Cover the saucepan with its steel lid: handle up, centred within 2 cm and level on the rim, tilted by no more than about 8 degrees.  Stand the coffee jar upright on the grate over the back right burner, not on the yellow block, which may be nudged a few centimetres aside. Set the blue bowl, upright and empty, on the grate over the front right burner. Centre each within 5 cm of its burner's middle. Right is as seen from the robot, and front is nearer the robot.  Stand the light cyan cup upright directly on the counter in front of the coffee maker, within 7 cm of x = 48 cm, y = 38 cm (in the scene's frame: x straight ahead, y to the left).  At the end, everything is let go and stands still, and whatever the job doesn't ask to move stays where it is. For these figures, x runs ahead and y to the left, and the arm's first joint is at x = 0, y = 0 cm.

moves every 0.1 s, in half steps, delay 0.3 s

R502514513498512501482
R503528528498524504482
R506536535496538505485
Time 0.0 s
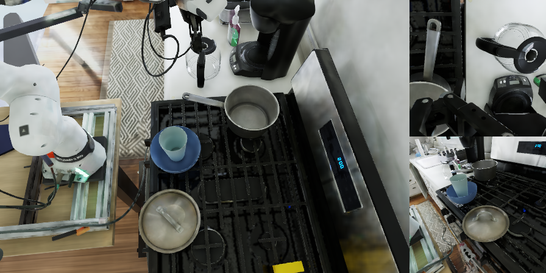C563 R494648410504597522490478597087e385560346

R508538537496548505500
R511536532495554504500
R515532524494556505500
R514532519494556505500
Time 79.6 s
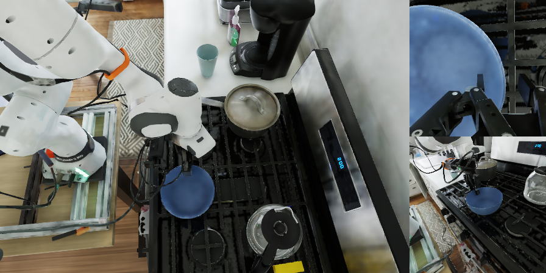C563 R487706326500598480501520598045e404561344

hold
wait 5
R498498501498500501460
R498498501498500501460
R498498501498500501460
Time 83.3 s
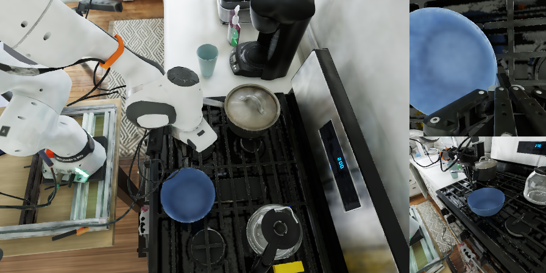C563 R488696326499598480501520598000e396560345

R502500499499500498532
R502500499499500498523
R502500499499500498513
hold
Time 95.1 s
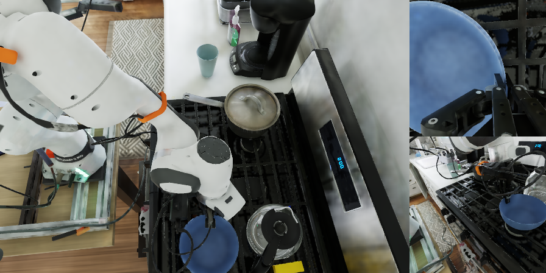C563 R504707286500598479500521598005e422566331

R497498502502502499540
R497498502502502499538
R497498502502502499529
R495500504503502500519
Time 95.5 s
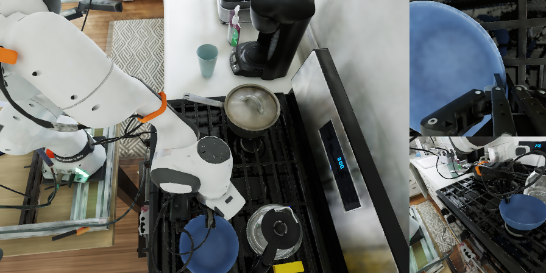C563 R504707286500598479500521598011e422566331

R495502504503500500509
R496502505
R496502505
R496502505
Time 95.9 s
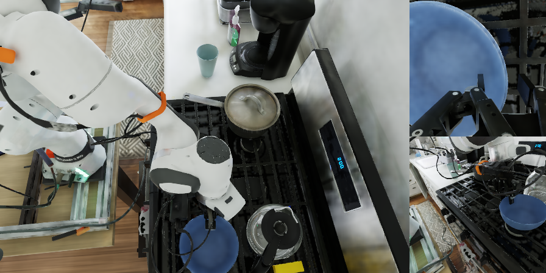C563 R505706286500598479501521598045e422566331

R498500504
hold
hold
hold
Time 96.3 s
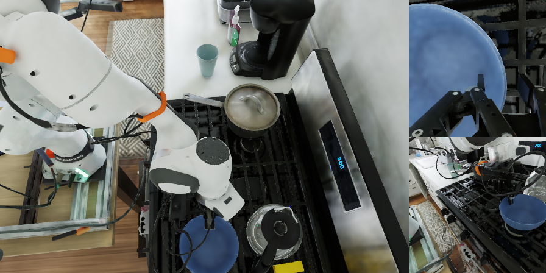C563 R504706286500598480501520598044e422566331

R501478504
R502458509
R499426516
R494404519
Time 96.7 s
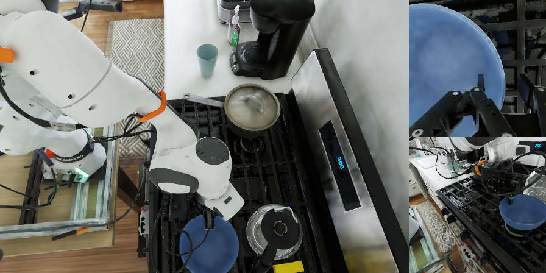C563 R504706287500598480501520598044e421566332

R492386523
R492380526
R493412520
R495448514
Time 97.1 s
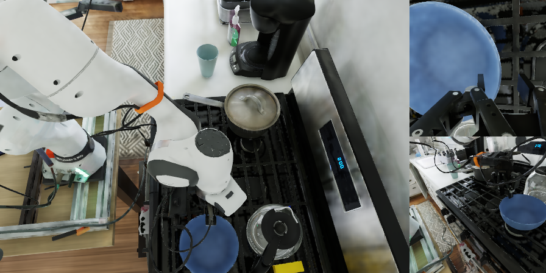C563 R505697288501598480501520598044e416564334

R498480507
R498500504
R502506503
R504504499
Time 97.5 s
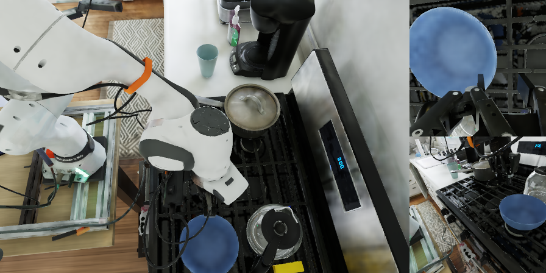C563 R504684291502598480501520598044e406561339

R508502497
R508502494
R508500494
R506500495
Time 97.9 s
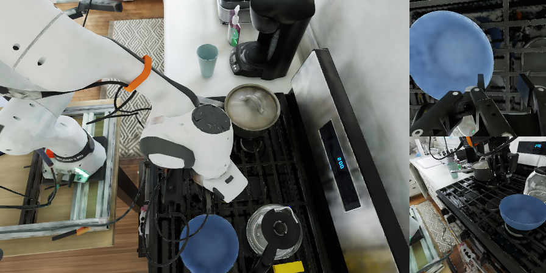C563 R503684292500598480500520598044e406561339

R503498498
hold
hold
hold
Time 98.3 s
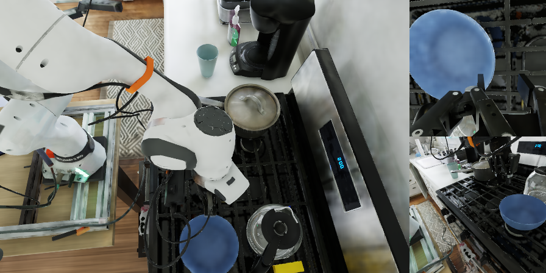C563 R504684291500598480500520598044e407561338

hold
hold
hold
hold
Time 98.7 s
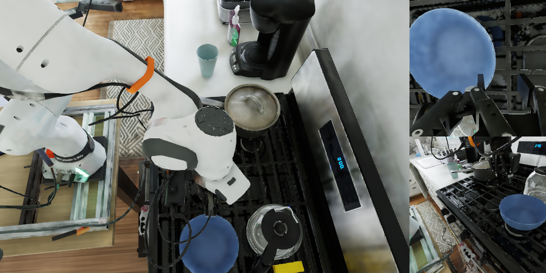C563 R504684291500598480500520598044e407561338

hold
hold
hold
hold
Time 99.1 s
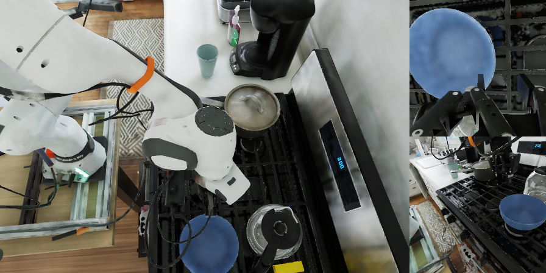C563 R504684291500598480500520598044e407561338

hold
hold
hold
hold
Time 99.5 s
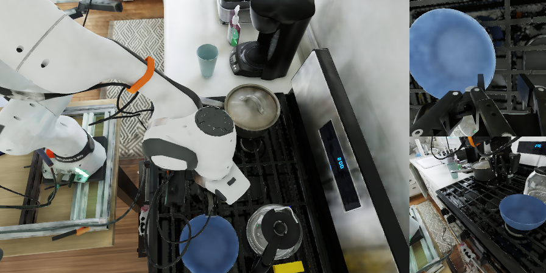C563 R504684291500598480501520598044e407561338

done
